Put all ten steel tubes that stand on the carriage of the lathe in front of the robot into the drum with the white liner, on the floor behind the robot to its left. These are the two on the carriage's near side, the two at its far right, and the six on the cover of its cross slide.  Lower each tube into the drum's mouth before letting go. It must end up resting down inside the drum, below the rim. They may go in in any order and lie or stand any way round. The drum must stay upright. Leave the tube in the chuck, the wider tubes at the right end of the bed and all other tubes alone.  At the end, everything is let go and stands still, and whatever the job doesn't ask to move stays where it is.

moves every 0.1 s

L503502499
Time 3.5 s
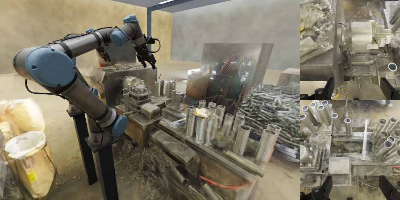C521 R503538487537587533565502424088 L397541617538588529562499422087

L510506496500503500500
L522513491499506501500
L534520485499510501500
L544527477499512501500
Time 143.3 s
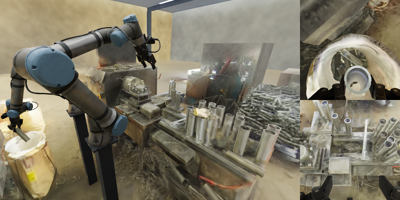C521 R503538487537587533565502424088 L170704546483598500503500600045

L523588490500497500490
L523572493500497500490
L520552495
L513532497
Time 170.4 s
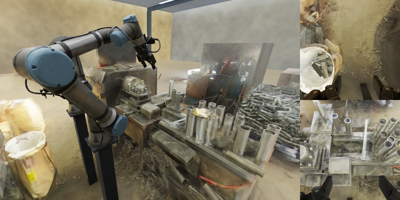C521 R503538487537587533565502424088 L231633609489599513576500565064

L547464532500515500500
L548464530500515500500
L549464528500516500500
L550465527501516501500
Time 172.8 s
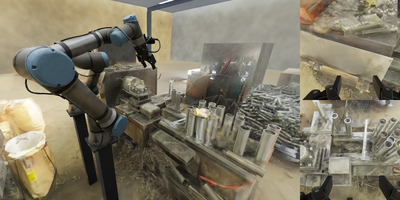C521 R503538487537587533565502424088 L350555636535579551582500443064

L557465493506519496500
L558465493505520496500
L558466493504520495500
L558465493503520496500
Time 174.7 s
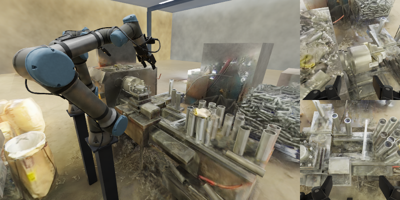C521 R503538487537587533565502424088 L398527637563574526540498408064

L536497542496503505500
L551500549497503505500
L567506553497503506500
L586513554498503506500
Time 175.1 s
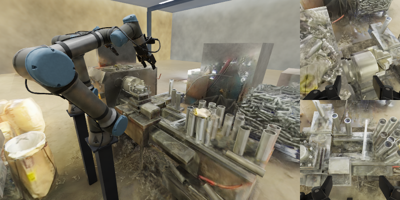C521 R503538487537587533565502424088 L418527655558579520536497407064

L604522550498503506500
L622531541500502504500
L637540527501502503500
L649549510
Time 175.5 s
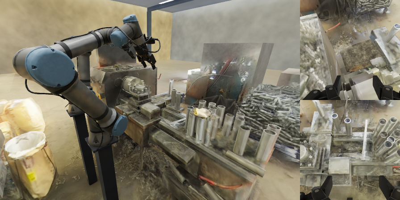C521 R503538487537587533565502424088 L463539669555582519534499406064

L597533500
L600538488501500500500
L612545475
L600541475
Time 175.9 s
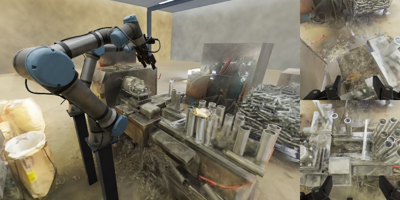C521 R503538487537587533565502424088 L504554663555581519533500406064

L590542466501500498500
L595547454502500497500
L584541457502500497500
L570538456501499498500
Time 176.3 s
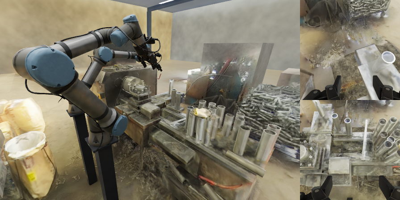C521 R503538487537587533565502424088 L534569649557579521533501406064

L567539451500499497500
L580549436500500497500
L556537450500500497500
L534523468
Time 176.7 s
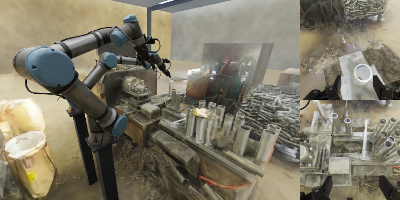C521 R503538487537587533565502424088 L557583630560577521534500406064

L515510486
L504503496
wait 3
L502506500
L503510501
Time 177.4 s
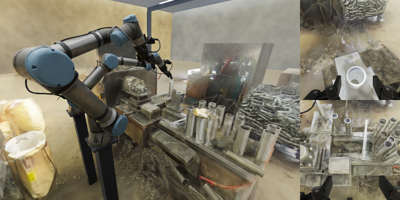C521 R503538487537587533565502424088 L560585628560577522534500406064

L504513501
L504511501
L504510501
L504509501
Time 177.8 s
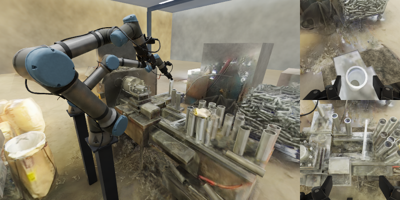C521 R503538487537587533565502424088 L561589629560577521534500406064

L503508501
L503507501
L503506501
L503506501
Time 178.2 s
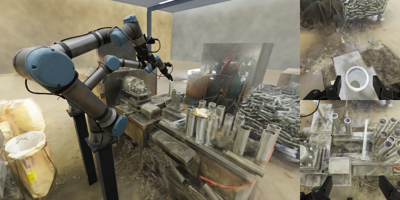C521 R503538487537587533565502424088 L562591629560577521534500406064

L502505500
L502505500
L502505500
L502506500
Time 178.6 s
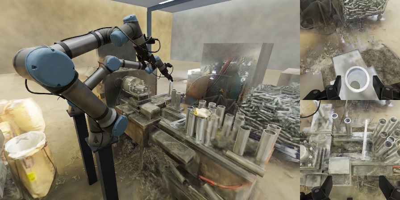C521 R503538487537587533565502424088 L562593629560577521534500406064

L502504500
L501503500
L501503501
L501503501
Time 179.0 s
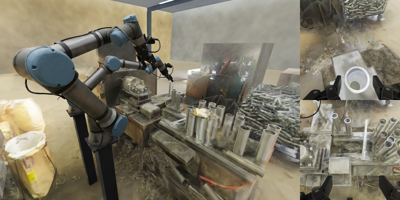C521 R503538487537587533565502424088 L563594629560577522534500406064

L501504500
L501503500
L502503501
L502504501
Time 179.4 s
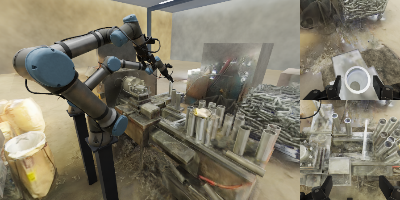C521 R503538487537587533565502424088 L563594629560577522534500406064

L502504500
L501504500
L501504500
L501503500
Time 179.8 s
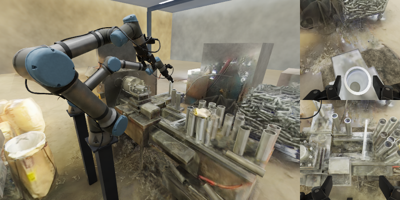C521 R503538487537587533565502424088 L563595629560577522534500406064

hold
hold
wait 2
L500500500500500500460
L500500500500500500460
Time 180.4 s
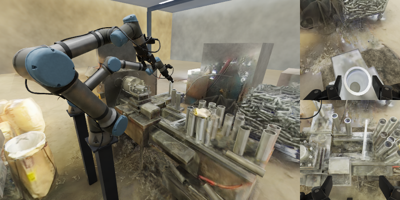C521 R503538487537587533565502424088 L564596629560577522534500406054

L500500500500500500460
L500499500500500500460
L500499500500500500460
L500499500500500500460
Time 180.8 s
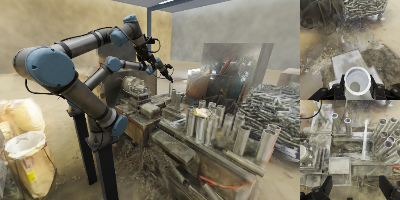C521 R503538487537587533565502424088 L564596629560577521534500406045

L500495500
L500491500
L499476500
L499462500
L486446499
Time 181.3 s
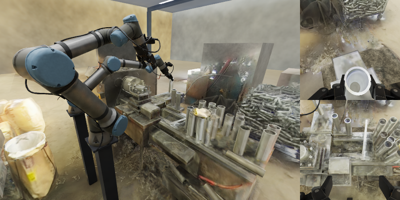C521 R503538487537587533565502424088 L563588629560577521534500406045

L474442498
L458444496501498499490
L453450495
L448455494500497499490
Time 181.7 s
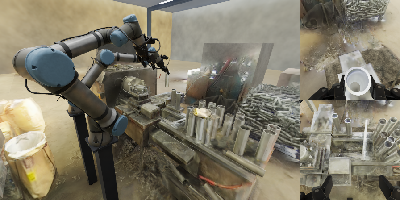C521 R503538487537587533565502424088 L549570628559577523536500407045

L447456495
L445460494500497499490
L444461494
L444460494501497500490
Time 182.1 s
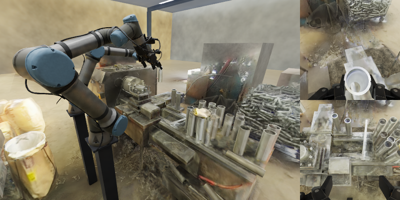C521 R503538487537587533565502424088 L529557625559577524539500408045

L444461494501497500490
L444461494501496500490
L443462494500496499490
L443462494500496499490
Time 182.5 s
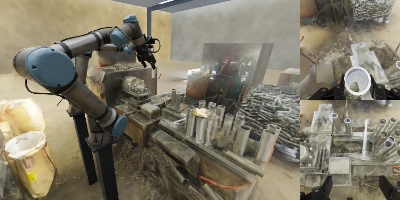C521 R503538487537587533565502424088 L508544623558577527543500410045

L443463493500496499490
L443463493500496500490
L443463494500496500490
L444463494500496500490
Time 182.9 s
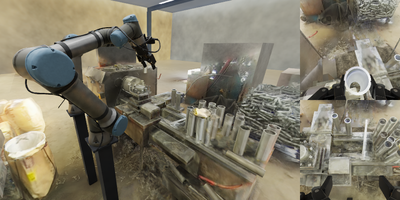C521 R503538487537587533565502424088 L488531621556577530547500412045

L444463493501496499490
L444463493501496499490
L443464493501496499490
L443464493500496500490
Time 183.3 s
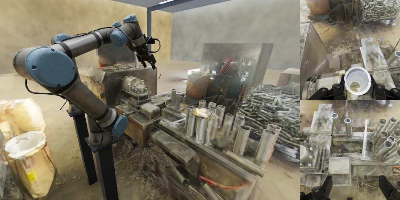C521 R503538487537587533565502424088 L467518619555577533552500415045

L443464493500495500490
L444463493500495500490
L444462493501495499490
L444462493501495499490
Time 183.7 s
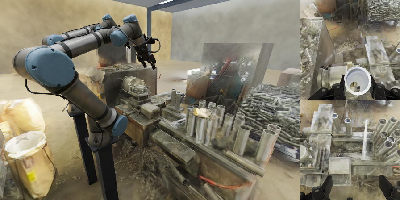C521 R503538487537587533565502424088 L447506616552577537557500418045

L443463493501495499490
L444463493500495500490
L443463493500495500490
L444463493501494500490
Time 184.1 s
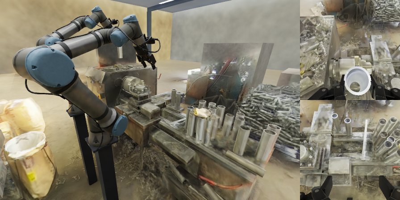C521 R503538487537587533565502424088 L426493614549577540563500422045

L444463493501494499490
L444464492501494499490
L444463492500495500490
L453469493501495500490
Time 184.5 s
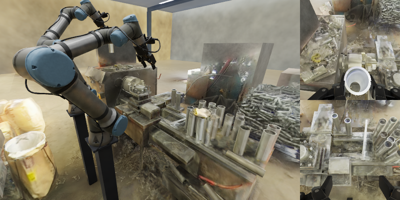C521 R503538487537587533565502424088 L406480612547577543568500427045

L462474495501496500490
L480487497
L491493498
L501499498
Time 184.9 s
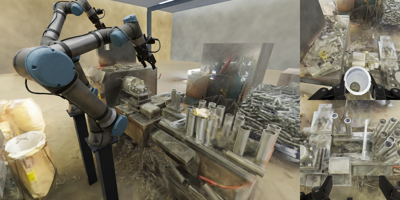C521 R503538487537587533565502424088 L399476611545577545570500429045

hold
hold
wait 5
L498501504500499500490
L491505515499496500490
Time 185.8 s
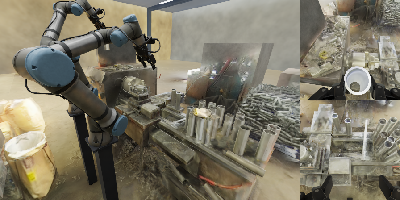C521 R503538487537587533565502424088 L398476612545577546571500430045

L481511532498492501490
L468519549496487501490
L454526562495482501490
L437533571494478501490
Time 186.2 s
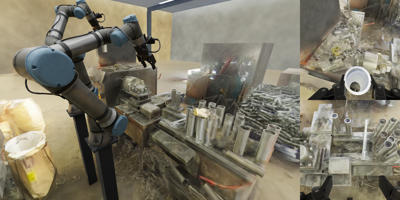C521 R503538487537587533565502424088 L386483629536579549582498443045

L421540576494475502490
L403546575493472502490
L386552570492469501490
L369558559491467500490
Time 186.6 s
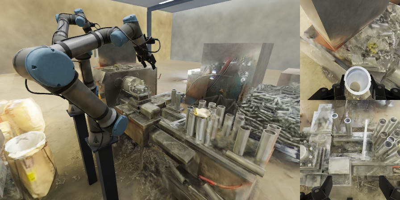C521 R503538487537587533565502424088 L349500656516584551597496476045

L412539534494479500490
L404542522494478500490
L385551513494474499490
L396546510494476499490
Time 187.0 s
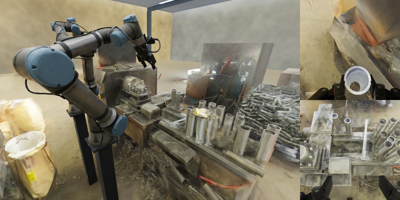C521 R503538487537587533565502424088 L309517665500588547599495509045

L397547496494476498490
L382555481493472498490
L394549480494476499490
L402549467494477498490
